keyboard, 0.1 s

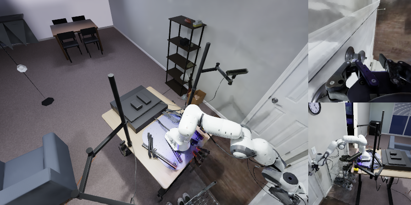R 990 1231 191, 47 88 -10, -44 33 83, 51. Camera 1141, 0 73 68, 100 0 0

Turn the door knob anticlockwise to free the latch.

-
